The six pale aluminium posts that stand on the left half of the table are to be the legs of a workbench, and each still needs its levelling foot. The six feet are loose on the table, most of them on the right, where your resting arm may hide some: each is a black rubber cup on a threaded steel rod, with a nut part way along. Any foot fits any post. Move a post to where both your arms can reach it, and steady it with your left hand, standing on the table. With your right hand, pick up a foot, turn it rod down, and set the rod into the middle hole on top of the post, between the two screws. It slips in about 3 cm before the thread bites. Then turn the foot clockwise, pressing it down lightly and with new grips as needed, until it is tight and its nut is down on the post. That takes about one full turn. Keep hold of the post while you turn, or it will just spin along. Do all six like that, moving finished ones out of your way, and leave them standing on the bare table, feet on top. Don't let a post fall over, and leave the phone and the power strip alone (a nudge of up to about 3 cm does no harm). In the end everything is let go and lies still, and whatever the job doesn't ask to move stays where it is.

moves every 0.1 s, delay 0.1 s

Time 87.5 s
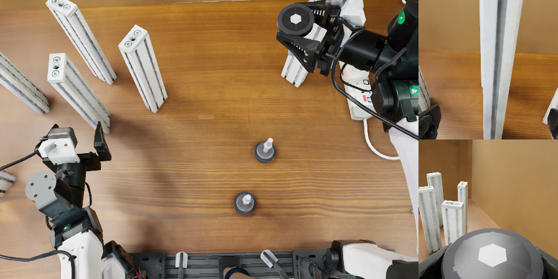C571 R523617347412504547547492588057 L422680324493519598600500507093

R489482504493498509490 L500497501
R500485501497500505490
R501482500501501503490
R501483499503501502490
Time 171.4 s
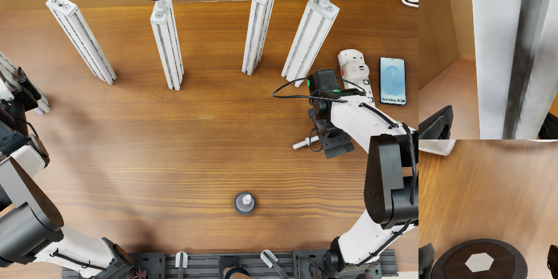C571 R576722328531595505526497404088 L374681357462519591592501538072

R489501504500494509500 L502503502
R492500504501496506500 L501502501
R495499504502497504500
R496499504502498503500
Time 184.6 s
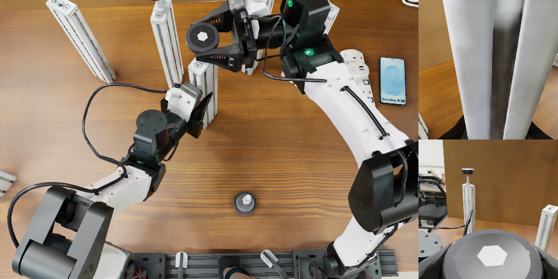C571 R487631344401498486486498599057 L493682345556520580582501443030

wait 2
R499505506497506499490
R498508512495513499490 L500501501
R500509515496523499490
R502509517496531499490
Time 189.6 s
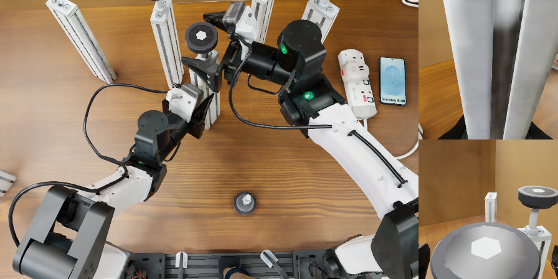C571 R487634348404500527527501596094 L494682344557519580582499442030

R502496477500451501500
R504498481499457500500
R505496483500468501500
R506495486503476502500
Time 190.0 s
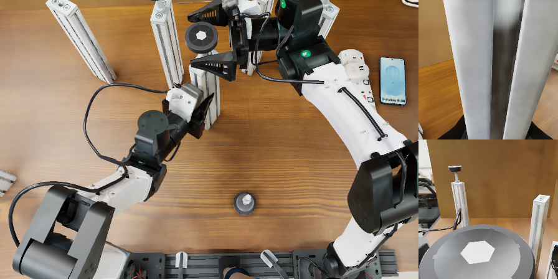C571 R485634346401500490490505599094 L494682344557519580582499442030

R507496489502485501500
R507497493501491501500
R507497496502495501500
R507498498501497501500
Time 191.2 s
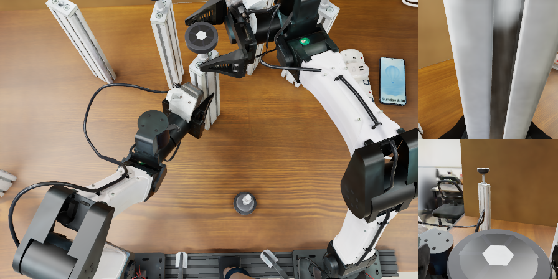C571 R487632343404498473473502596094 L494682344557519580582499442030

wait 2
R500502500
R500502500
R500502500
R500502500
R500502500
hold
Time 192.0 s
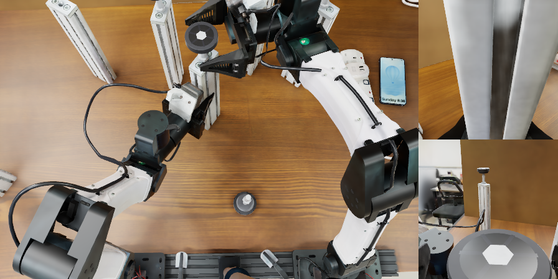C571 R487632343404498473473502596094 L494682344557519580582499442030

hold
hold
hold
R500500500501500500460
R500500500501500500460
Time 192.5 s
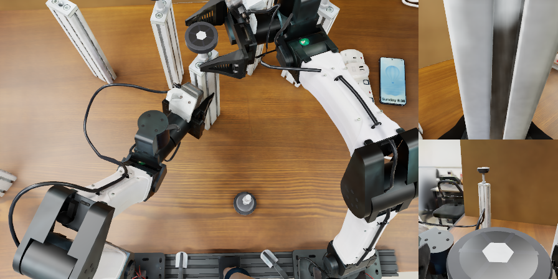C571 R487633343404498473473503596073 L494682344557519580582499442030

R500500500501500500472
R500499499501499500488
R500499499501499500488
R500499499501499500489
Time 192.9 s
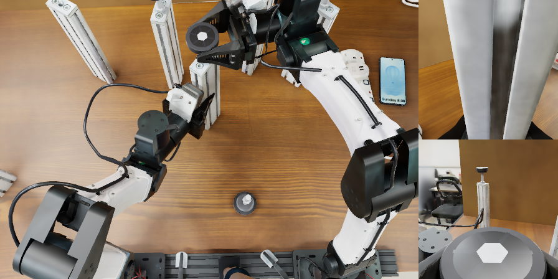C571 R487633343403499474474503597057 L494682344557519580581499442030

R498501507501508500490
R497503514501516500490
R499504517500528500490
R500504521500539500490
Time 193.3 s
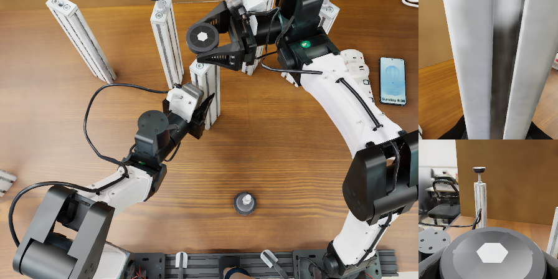C571 R487633344402498482482502598057 L494682344558519579581499441030

R503504523499548500490
R506504525499553500490 L498501501
R509504526499556499490 L498501501
R512504525499557499490 L498501501
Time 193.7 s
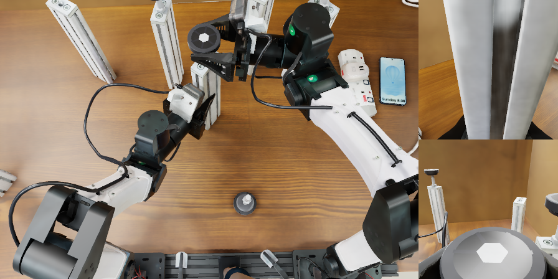C571 R488633346404498526526501596057 L494682344558519579580500441030

R516505523499558499490 L498501501
R519504520499558499490 L498501501
R521505516499558499490 L498501501
R523505513499557499490
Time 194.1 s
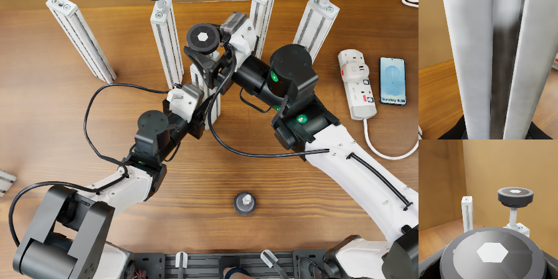C571 R489633348429498571571501571057 L494682344557519580581499442030

R525505508499557499490
R525505504499556500490
R524504502498556500490
R521504499498555499490 L498501501
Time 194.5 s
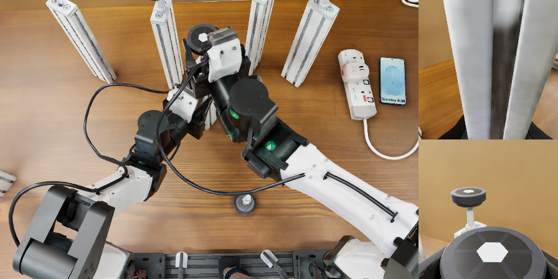C571 R492633349473498596596500527057 L494682344558519579581500441030

R518504496498553500490 L498501501
R516503494498552500490
R511503493499546500490
R507503492499540500490
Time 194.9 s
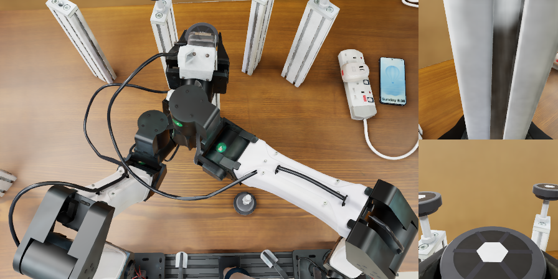C571 R493633349517498599599499483057 L494682344557519580581499442030

R506503493499530500490
R502503493499521500490
R500503494499512500539
R499503494499507500539
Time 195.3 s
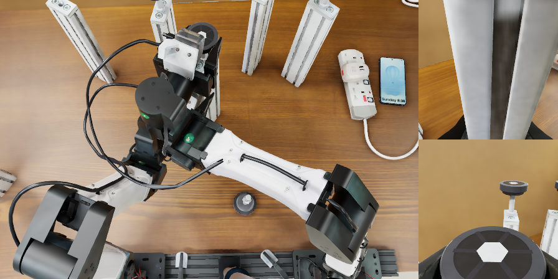C571 R494634349544498590590499456065 L494682344557519580582499442030

R498500495500504501521
R498493494501502502500
R498491495502501502500
R497491495
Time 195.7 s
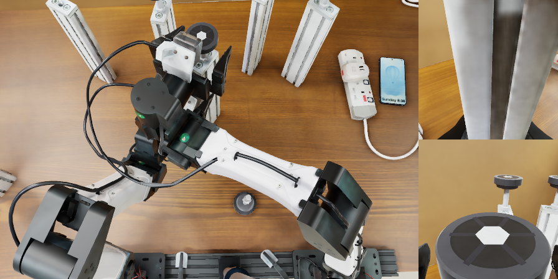C571 R495636348548498588588499452094 L494682344557519580582499442030

R491491499500492500500
R485493504499484498500
R484490504502472505500
R485483502504462510500
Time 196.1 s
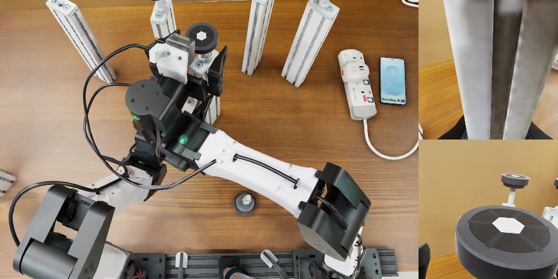C571 R491638349539499592592491462094 L494682344557519580582499442030

R488482497503454509500
R487484495502449508500
R486488495501447507500
R482490491501445506500
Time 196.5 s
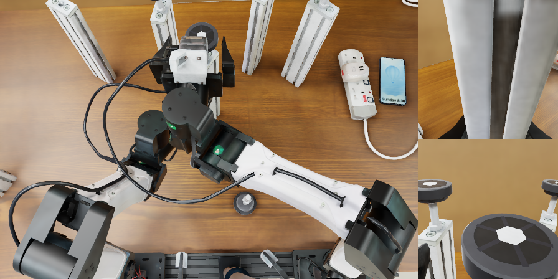C571 R491635349496501600600495504094 L494682344557519580582499442030

R480492487501443505500
R480494481501442505500
R481494477501442504500
R482494473501441504500
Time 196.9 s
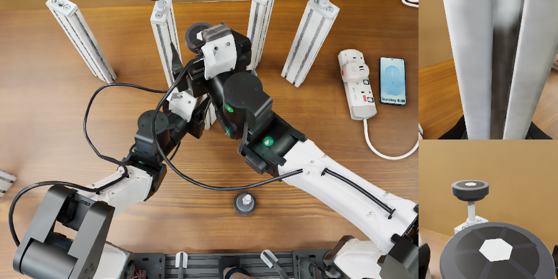C571 R489635350449502586586498551094 L494682344557519580582499442030

R485494470501441503500
R489494467500441503500
R490494467501442503500
R491493470501442503500
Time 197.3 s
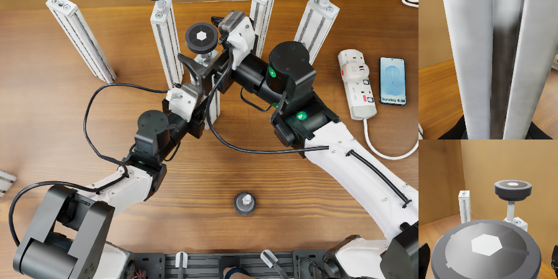C571 R488635348414502551551502586094 L494682344557519580582499442030

R495492472501443503500
R500490474502445503500
R502491477502451502500
R504493480502457501500
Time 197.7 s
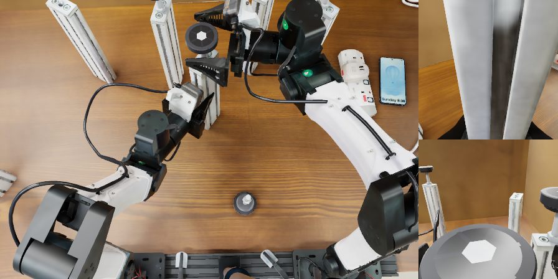C571 R486635348400500510510503599094 L494682344557519580582499442030

R505493483503467501500
R507492486505476503500
R508492489507485504500
R508493492506491503500
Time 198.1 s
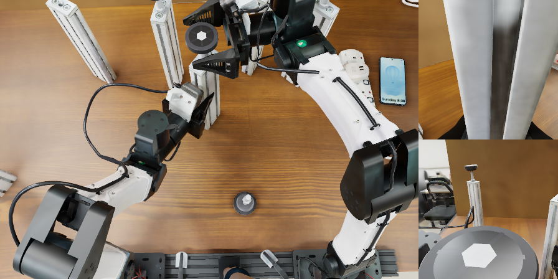C571 R485634345402499478478505597094 L494682344557519580582499442030

R507495495503495502500
R506496498503497501500
R506497499
R505498500
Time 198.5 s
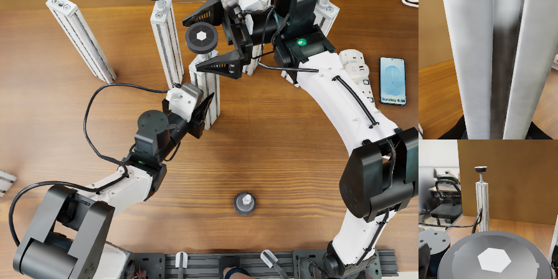C571 R486633343403499474474504597094 L494682344557519580582499442030

R502498500
hold
hold
hold
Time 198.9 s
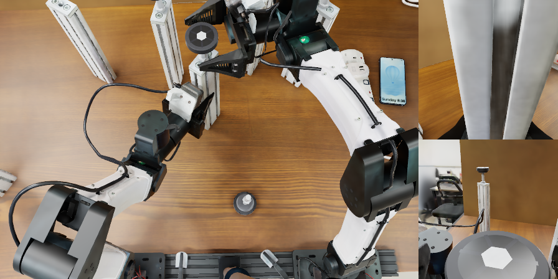C571 R486633343404499473473502596094 L494682344557519580582499442030

hold
hold
hold
R500500500499500500460
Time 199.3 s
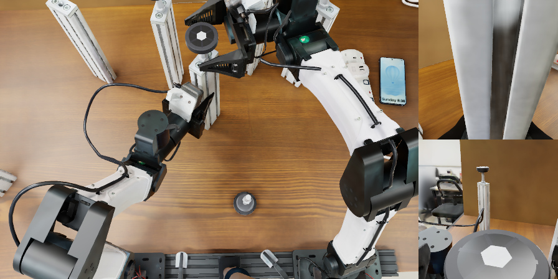C571 R486633343404499473473502596094 L494682344557519580582499442030

R500500500499500500460
R500500500499500500472
R500501499499500500488
R500501499499500500489
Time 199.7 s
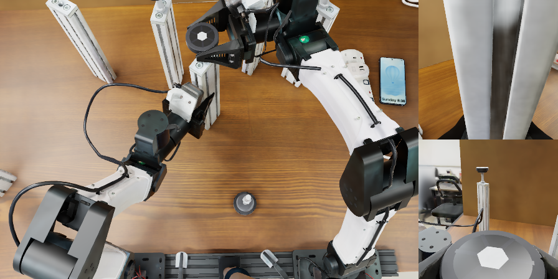C571 R486633344404499473473501596057 L494682344557519580581499442030

R500501499499500500489
hold
R499503505499508500490
R498505510499514500490
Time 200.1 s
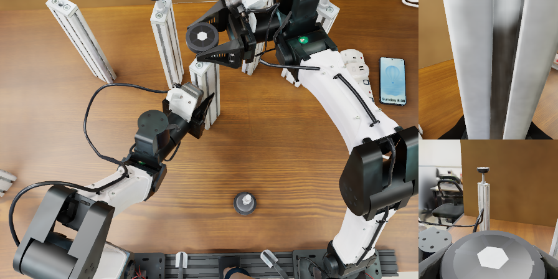C571 R486633344404498473473501596057 L494682344557519580581499442030

R498505514498524499490
R499504517498531499490
R501505520499539499490
R503505522499544500490
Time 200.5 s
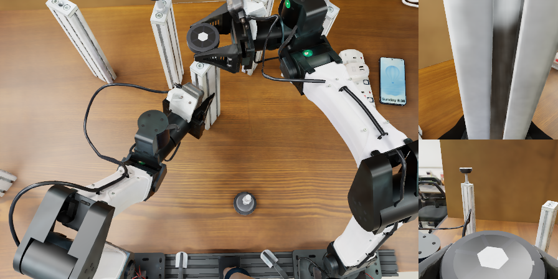C571 R487633345400498496496501600057 L494682344558519579581499441030

R506505522498547500490
R508505522498549500490
R510505522498550500490
R513505521498550500490
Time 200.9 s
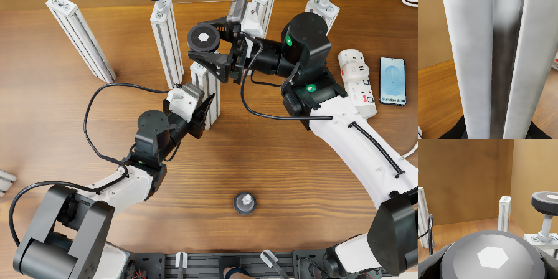C571 R488633347407498538538500593057 L494682344558519579581500441030

R512505516498547500490
R511505511498545500490
R512505509498540500490
R513505507498534500490
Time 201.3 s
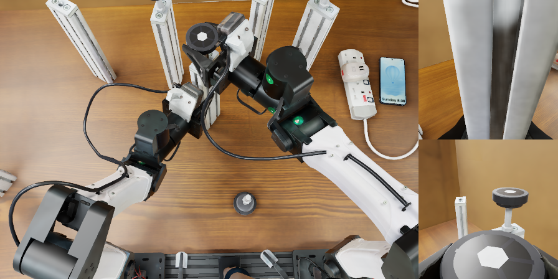C571 R488633349427498569569499573057 L494682344557519580581499442030

R513505506498530500490
R513505504498528500490
R513505503498528500490
R512505502498527501490
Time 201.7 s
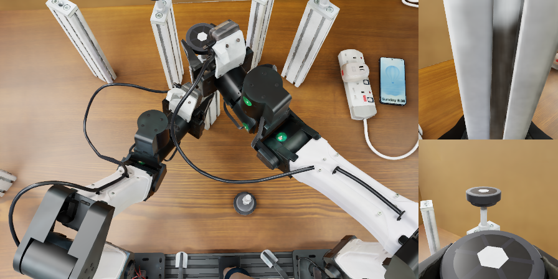C571 R490633349452499588588499548057 L494682344558519579581500441030

R510505503498527501490
R509505503498527500490 L498501501
R508504502498526500490 L498501501
R508504502499526500490 L498500501
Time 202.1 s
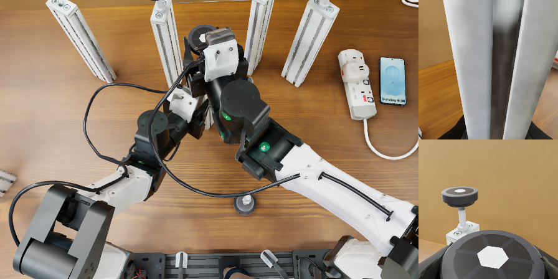C571 R492633349474499597597499526057 L494682344559519579580500440030

R507504501499526500490 L498501501
R507504500499526500490 L498500501
R507504499499525500490 L498500501
R506504499499525500490 L498500501
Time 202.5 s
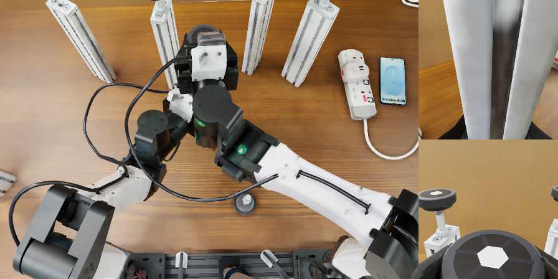C571 R493633349498499600600499502057 L494682344558519579580500440030

R500500500500500500490 L498500501
R500500500500500500490
R498501499
R499501498
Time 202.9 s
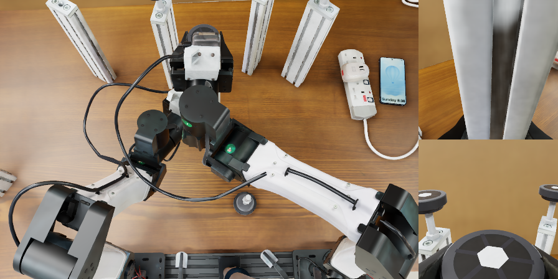C571 R493633349504498600600499496057 L494682344558519579580500441030

hold
R500501500500500500539
R500501500500500500539
R500501500500500500522
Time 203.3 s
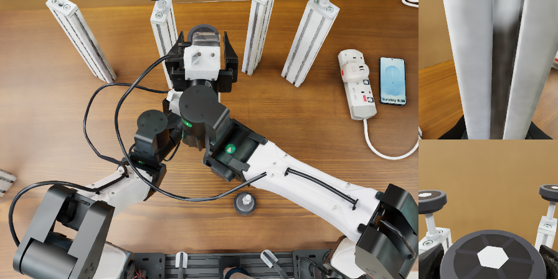C571 R493633349504498600600499496093 L494682344558519579580500441030

hold
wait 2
R499499487
R499496474
R504494452499500501500
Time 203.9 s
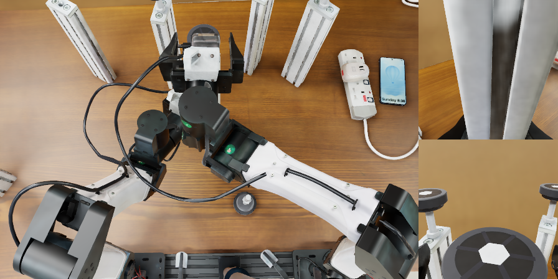C571 R492635347502500600600497498094 L494682344558519579580500441030

R513487437498501503500
R540497443492504507500 L499489501
R561512458487507510500 L499477501
R571526471482510516500 L499458501
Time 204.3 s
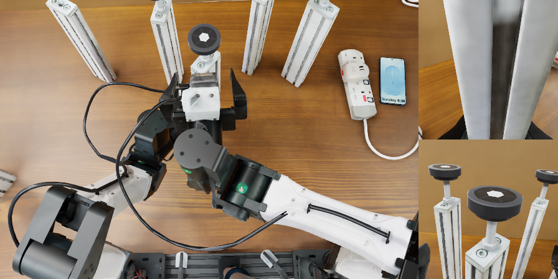C571 R500639328501512599599489501094 L494682344557522579581500441030

R568531476479510522500 L500442501504499498490
R558534479476511526500 L494434502506498496490
R546536480474510528500 L489426504510497493490
R532536480472510528500 L469426507514491491490
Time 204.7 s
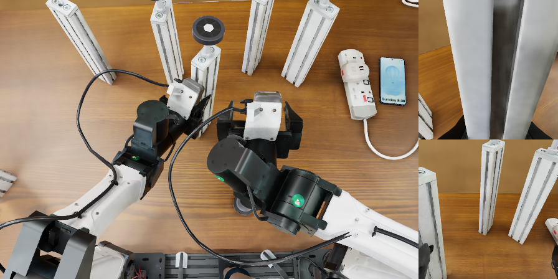C571 R523652320510541591599496491094 L490681342552537577583500444030

R523534480471509527500 L452425510517486491490
R514530480470508525486 L436425511519481491490
R508526481469507524486 L430427508520479492490
R501521481469506523493 L429432506519479493490
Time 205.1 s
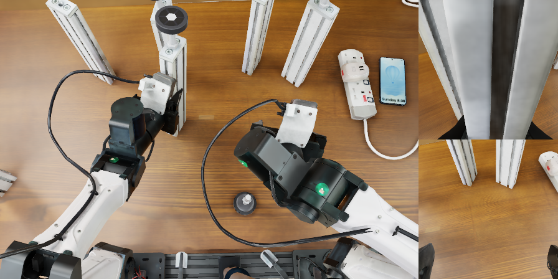C571 R534667313511571569597507478081 L468677346532536587593502465030

R496520481468505521500 L430437506518479494490
R491521482468504520500 L430438507518479495490
R489522482467504519500 L430437507519478496490
R486519482467504519500 L430436509519479497490
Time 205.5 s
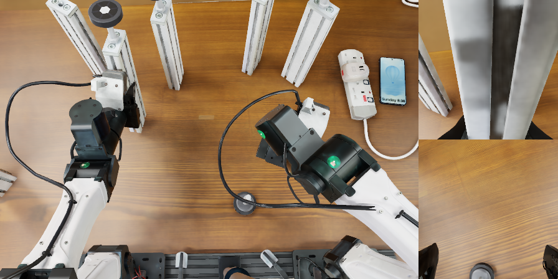C571 R536676307503592538593512465081 L442677347506537593600503492030

R483517482468504518500 L429434512520479498490
R480515483468503518500 L429432518520480499490
R479514484468503518500 L428428524521480500490
R478513486469503519500 L427420529523482501490
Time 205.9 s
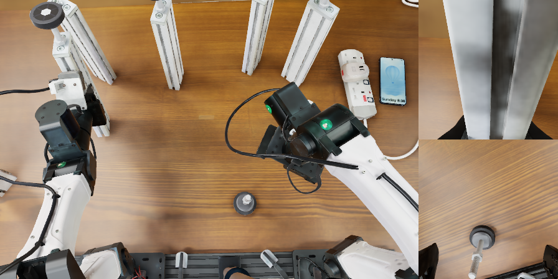C571 R534685301491600501588508452081 L417680348481541589598505519030

R476511486469503519500 L426416532525482503490
R475510487469503519500 L427417537525484504490
R475509488469503519500 L429419539523486504490
R476508490472503518500 L437424544522489504490
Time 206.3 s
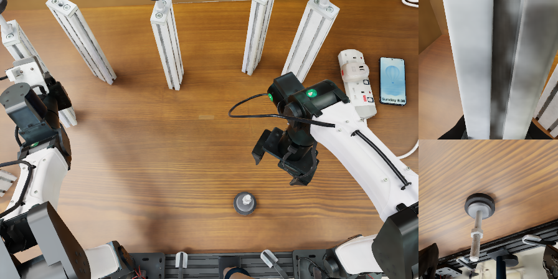C571 R529693295478591465583499445081 L391678356462539584592506539030

R477507492474503518500 L443425547523492505490
R481500497485502514500 L462434541522496505490
R486496502494501511500 L476442535522499505490
R491491504500500508500 L489436525522501505490
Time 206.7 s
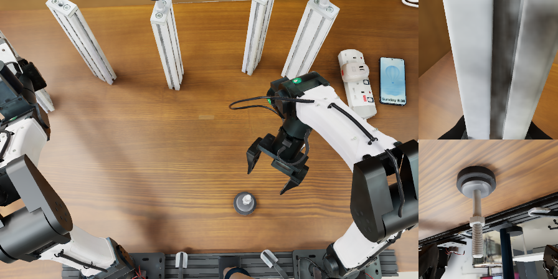C571 R525696292467578446581494442081 L377681366454538580588507548030

R494492505501500505500 L494433519521501505490
R496493505501500504500 L497433515520501504490
R497494505501499504500 L497433514520502504490
R498496504501499503500 L497433514520502504490
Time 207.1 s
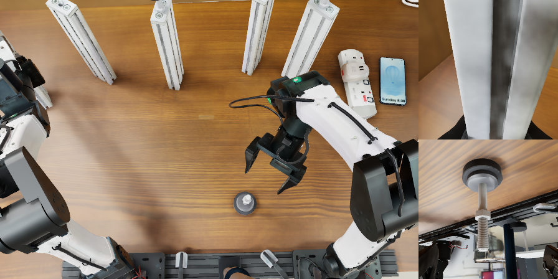C571 R524695292465577447581497442081 L376681367453536580587507548030

R498498502 L498434514519502504490
L498436513518502504490
L499444510515502504490
L501459506510502503490
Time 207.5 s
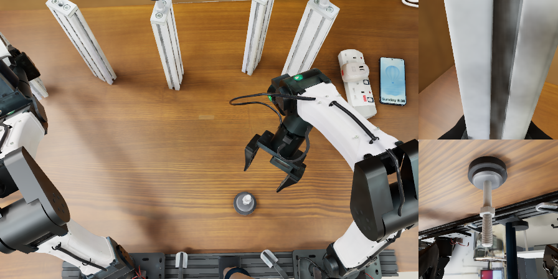C571 R524694293464577447582499443081 L374673370452528583587503549030

L503474501506502502490
L503482498504501502490
L502485498503501502490
L501489498
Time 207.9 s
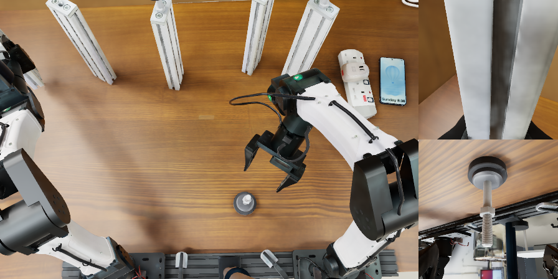C571 R524694293464577447582499443081 L375667372453522585588501548030

L501494499
L500500499
L499503500
L499503500
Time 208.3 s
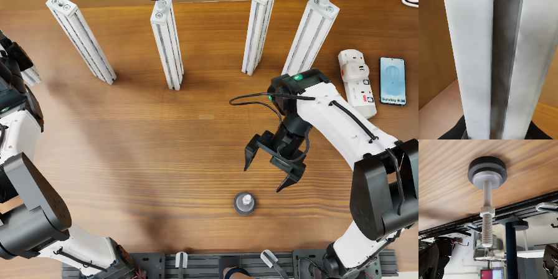C571 R524694293464577447582499443081 L375664371453520586588501548030

R494506493500500499480 L499513500
R488512486500500499480 L499523500
R483520478500501499483 L500537499
R483522470497502499491 L501559498494500497490
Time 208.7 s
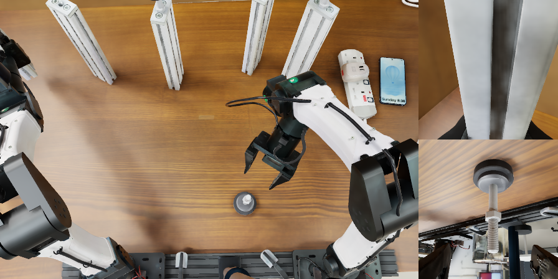C571 R521697292464578448583501444059 L374660372452513587588501548030

R486520470497503499500 L501575498490500495490
R488518473498503499500 L500581499488500494490
R490517475498503499500 L501574498488500494490
R491517476498503499500 L501562498489500495490
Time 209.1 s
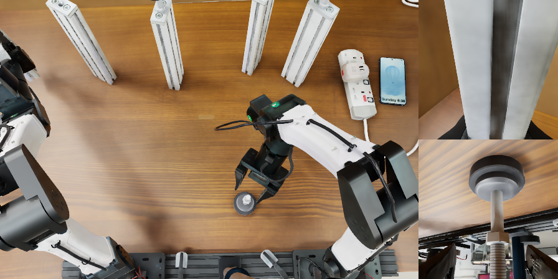C571 R515707285464577448583500444053 L374669372452512587588501548030

R495510482498503499500 L502552498491500495490
R499503487498503499500 L502549497492500496490
R500499492 L502549497492500496490
R501499493 L502550497490500495490
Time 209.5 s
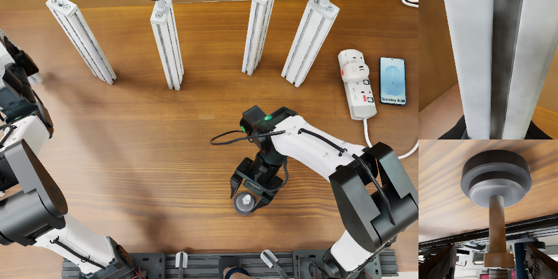C571 R513709282464577447582499443053 L374670372452511587588501548030

R501499493 L502550497490500495490
R501499493 L502548496490500495490
R501498495 L502548496490500495490
R500499497 L502548496490500495490
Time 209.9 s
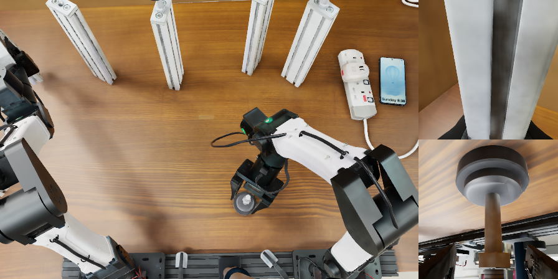C571 R514709280464577447581499442053 L374672372452512587588501548030

L502542497491500496490
L502526498495500497490
L501507499
L501503499
